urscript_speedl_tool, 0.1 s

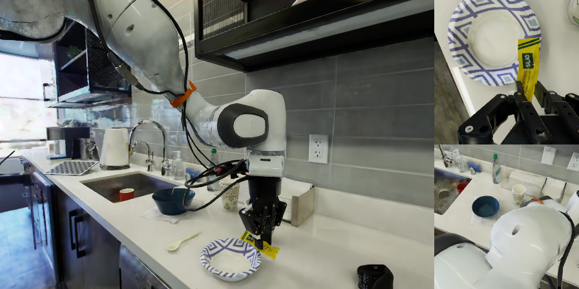R 107 276 474, -2 100 -4, 83 4 55, 19. Camera 359, 0 10 100, 100 0 0

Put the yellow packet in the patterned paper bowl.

speedl(in_tool([0.100, -0.065, 0.025, 0.00, -0.05, -0.17]), a=5)
rq_move(254)
